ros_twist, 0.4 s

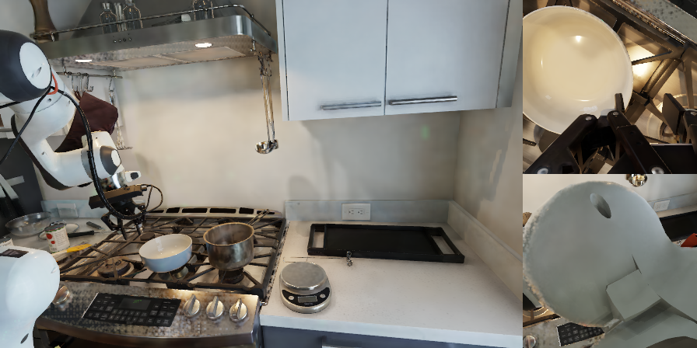R 415 353 180, 11 -8 -99, -81 56 -14, 43. Camera -12 -566 587, 75 61 -25, 61 -79 -8

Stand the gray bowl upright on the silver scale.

twist: {linear: {x: 0.012, y: -0.010, z: -0.120}, angular: {x: 0.02, y: 0.01, z: -0.01}}
gripper: {position: 0.043}
